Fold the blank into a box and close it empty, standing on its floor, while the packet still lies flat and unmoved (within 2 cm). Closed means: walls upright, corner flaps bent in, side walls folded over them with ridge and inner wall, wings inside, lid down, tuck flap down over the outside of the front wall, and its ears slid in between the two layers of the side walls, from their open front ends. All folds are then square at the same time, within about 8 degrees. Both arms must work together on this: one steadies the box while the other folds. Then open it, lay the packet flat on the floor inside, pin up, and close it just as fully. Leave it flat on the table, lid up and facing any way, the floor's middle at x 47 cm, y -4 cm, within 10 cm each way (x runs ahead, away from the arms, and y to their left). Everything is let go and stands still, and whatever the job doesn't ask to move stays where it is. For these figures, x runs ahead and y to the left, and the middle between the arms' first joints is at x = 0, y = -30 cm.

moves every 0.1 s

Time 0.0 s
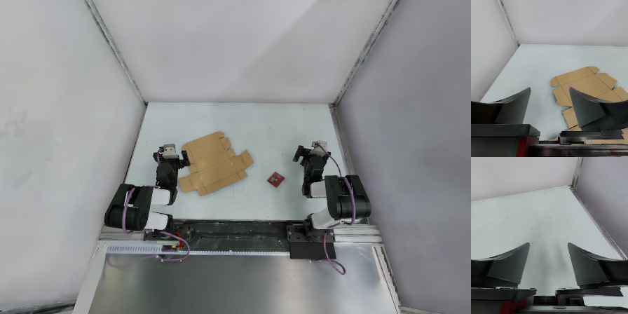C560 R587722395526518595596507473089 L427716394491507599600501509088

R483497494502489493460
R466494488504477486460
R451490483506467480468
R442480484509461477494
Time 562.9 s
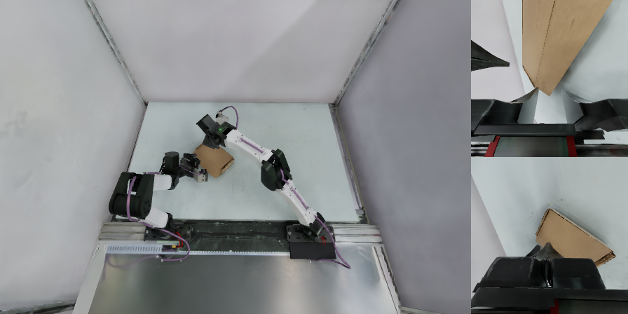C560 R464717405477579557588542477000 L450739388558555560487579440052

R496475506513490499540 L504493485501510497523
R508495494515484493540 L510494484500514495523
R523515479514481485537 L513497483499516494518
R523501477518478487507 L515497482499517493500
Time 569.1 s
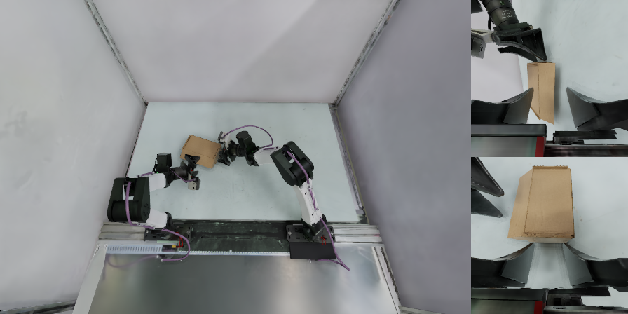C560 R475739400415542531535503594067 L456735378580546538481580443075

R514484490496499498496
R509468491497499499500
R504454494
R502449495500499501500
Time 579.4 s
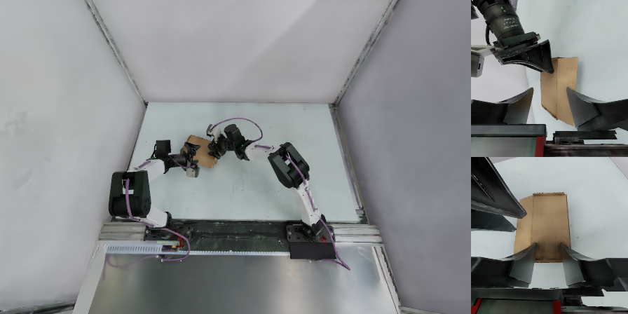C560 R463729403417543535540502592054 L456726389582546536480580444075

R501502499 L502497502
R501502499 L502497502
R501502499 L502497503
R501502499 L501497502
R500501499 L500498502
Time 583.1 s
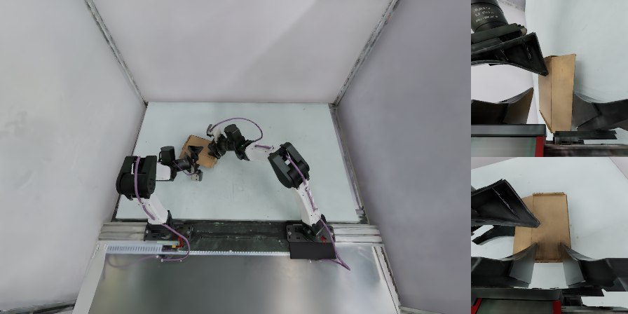C560 R463729404417543535540502592054 L459735394584534543485589457075

R501501499 L499504503
R501501499 L499504503
R501502499 L500504502
R501501499 L500502501
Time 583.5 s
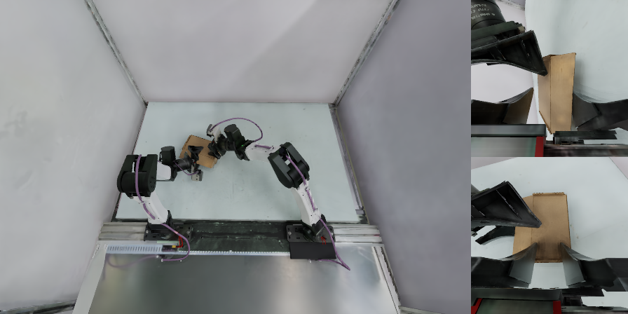C560 R463729404417543535540502592054 L459736394584534543485590458075

R501502499
R500501498
R500502498
R500501499 L500501498
R501502499 L500502498
R501501499 L500501498
R501502499 L500501498
R501501499 L500501498
R501502499 L500501498
R501502499 L500501498
R501501499 L500501498
R501501499 L500501498
R501502498 L500501498
R500502498 L500501498
R500502498 L500501498
R501501499 L500501499
R501502499
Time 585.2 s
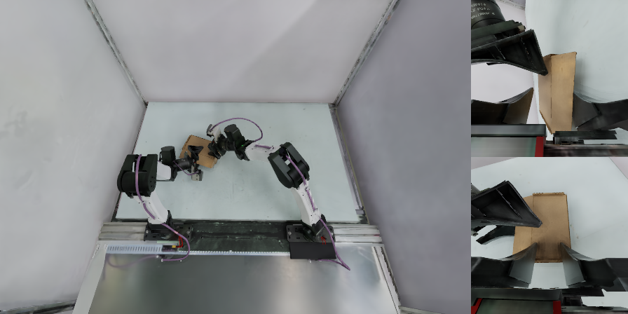C560 R463729404417543535540502592054 L458736395583534543485590459075

R501502499
R501502499
hold
R500501497
R499501495
R498501493
R498501491
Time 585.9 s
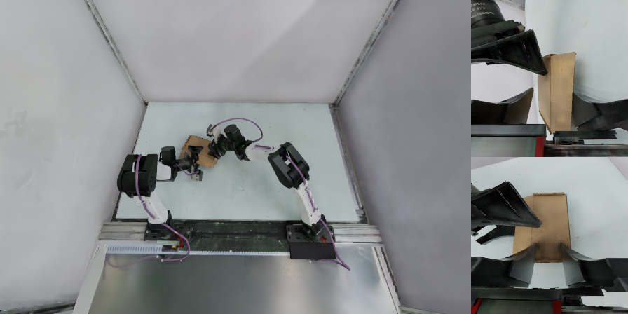C560 R463729403417543535540501592054 L458736395583534543485590458075

R497501489
R496500487
R495501485
R495501484
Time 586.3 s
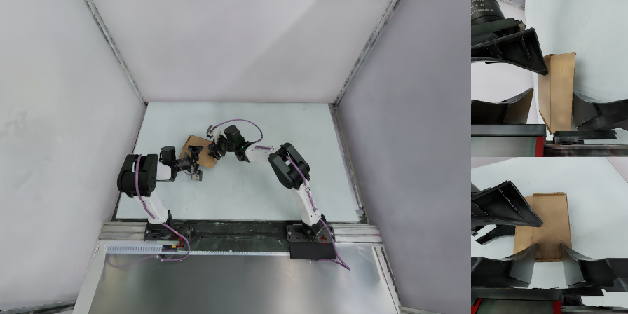C560 R463729403417542537541500591054 L458736395583534543485590458075

R495501485498498499500
R495501487497498499500
R496501490
R496501491
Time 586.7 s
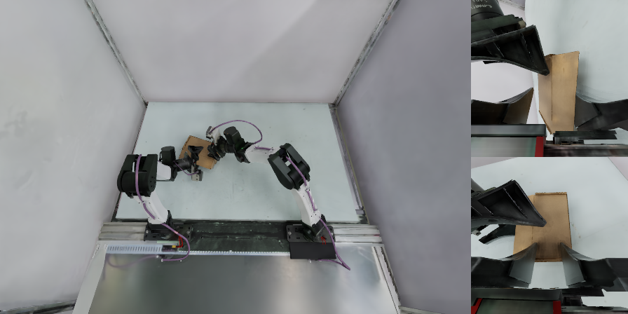C560 R463729401417542536540500592054 L458736395583534543485590458075

R496501491
R496501491
R496501491
R496501491
R496501491
R496501491
R496500491
R496501491
R497501492 L499501493498501500500
R498501493497499499500 L497501486496502500500
R498500495 L496496485495502501500
R499500497 L496489488495501501500
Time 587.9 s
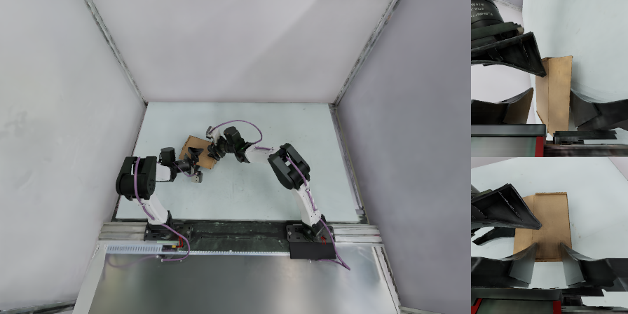C560 R463729401417543536540500592054 L459736392584536541484588455075

R499500497 L498485493496501501500
R499500497 L497485497496501501500
R499500497 L497489500497500500500
R498500497 L497488505
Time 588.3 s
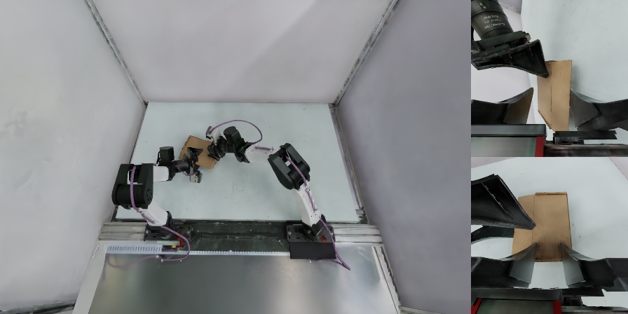C560 R463729401417543536540500592054 L459733388584539538483585451075

R498500497 L497486507
R499500497 L497484509
R498500497 L497482510503500501500
R499500497 L497481511504500501500
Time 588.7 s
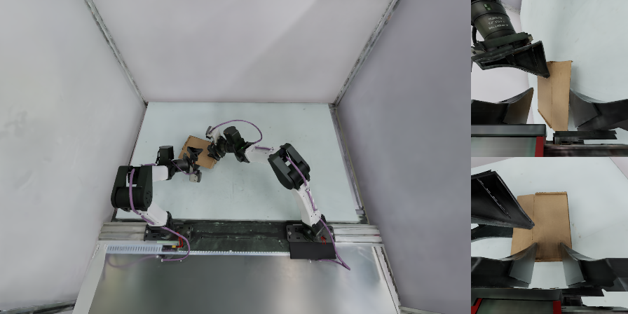C560 R463729401417543536540501592054 L459731388584540537483584449075

R499500497 L497481512506500500500
R498500497 L497480513507500500500
R499500497 L497483512506500500500
R498500497 L497484512506500500500
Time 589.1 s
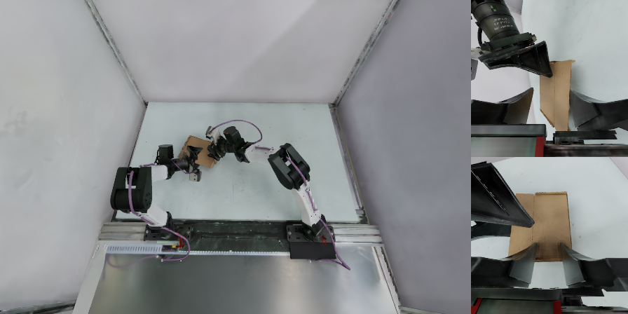C560 R463729401417543536540501592054 L459730388584540538483585450076

R498500497 L497485511505500500500
R499500497 L497486510505500500500
R498500497 L497487510505500500500
R499500497 L497487510505500500500
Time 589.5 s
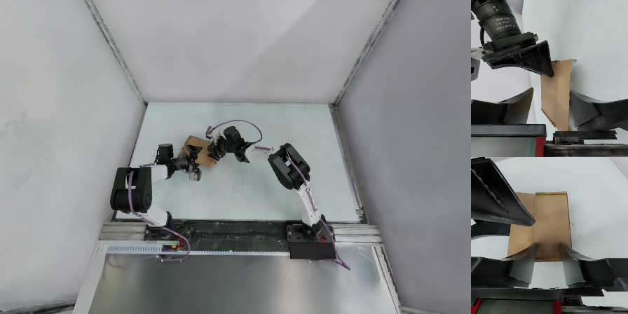C560 R463729401417543536540501592054 L459729389584539538482585451076

R498500497 L498488509504500500500
R498500497 L498492506
R499500497 L500497502
R499500497
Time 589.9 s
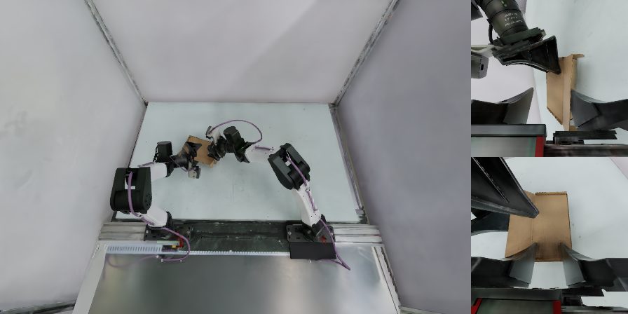C560 R463729401417543536540501592054 L458726392583538540482587454076

R498500497 L501502498
R498500497 L501502498
R498500497 L501502498
R498500497 L500502498
R499500497 L500502499
R498500497 L500502499
R499500497
R498500497
R498500497
R498500497
R500497497 L500502500502500500500
R501495498497499499500 L500502501503500500500
R500488500498499500500 L500505500
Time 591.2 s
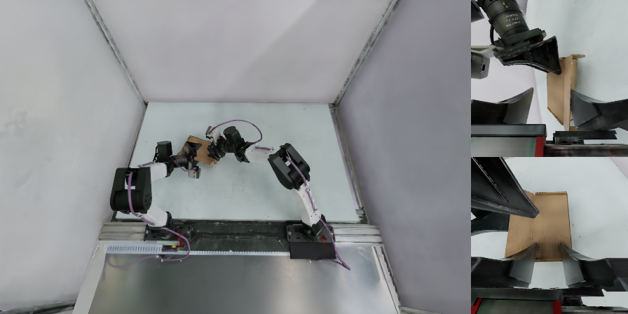C560 R463729401417543536540501592054 L458725392584537540482588455076

R498481502499499502500 L499510497501500499500
R500479500501498504500 L499511497
R503478499503498506500 L499510497
R506477498503498508500 L500507498
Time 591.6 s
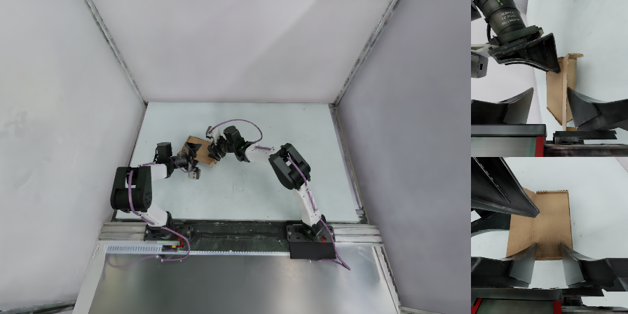C560 R464729400417544534539502592054 L458726392584536541483588456076

R509476498504499509500 L501506498
R509477500505499510500 L501505499
R509478502506500510500 L501503500501500500500
R511482502505500509500 L505503498502501499487
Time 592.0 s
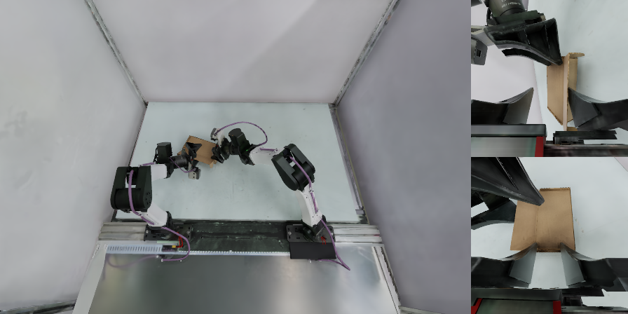C560 R468729397415541534538504592054 L458726392584536541483589457074

R512486503504501507500 L508503496503502498487
R510486504504501506500 L509504495502502498490
R505486506503501505500 L510503496502503497500
R502486507503502504500 L513503495501503497500
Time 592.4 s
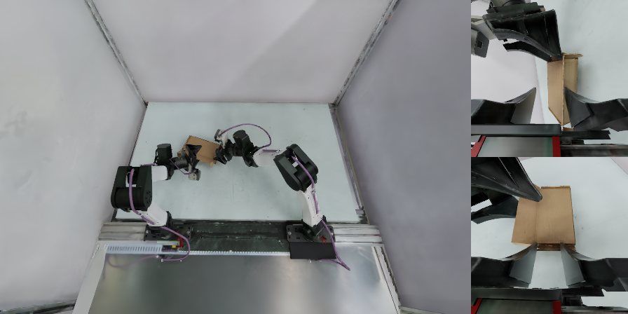C560 R470729396414538533538504593054 L458727392585533542484590461063

R501486508503502504500 L513504494500503497500
R501486508504502503500 L513505493499503497500
R500486508504502503500 L511506493498503498500
R500486508504502503500 L511508493497503498500
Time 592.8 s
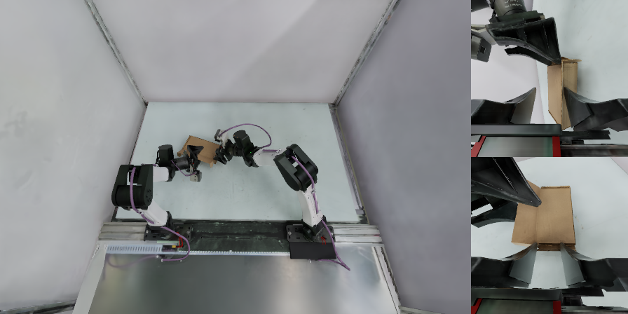C560 R471729396414538533538505592054 L460727391586532540484591462063

R500486508504502503500 L511510491497503498500
R500486508504501503500 L510510491497502498500
R500486507503501503500 L508508493497502499500
R500487507503501503500 L507505496
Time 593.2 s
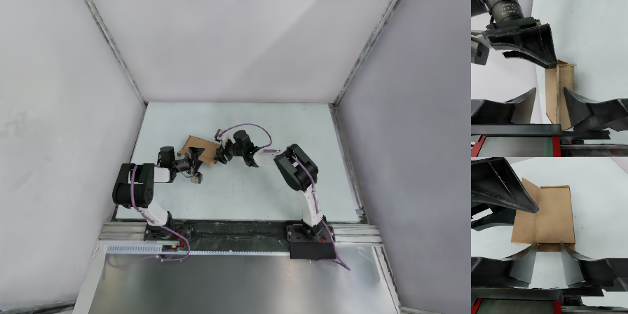C560 R471729396414538534538505592054 L462729389587531538484591461063

R499487507504501503500 L506503497
R496485505505500503500 L506503497
R495485504505499503500 L506503497
R495485504505499503500 L505503498
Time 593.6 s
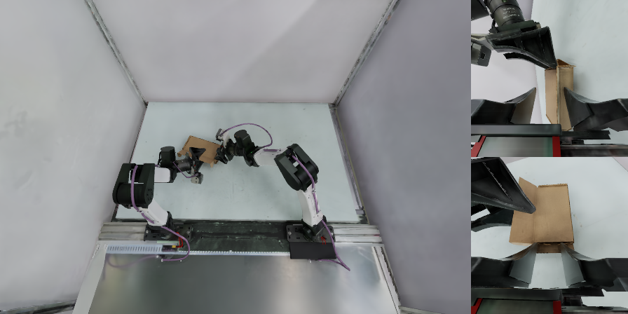C560 R472729397414539534539506592054 L463729388587531537484591461063

R495485504505499503500 L503503499
R496486504504499503500
R496486503504499503500
R495487503504499503500
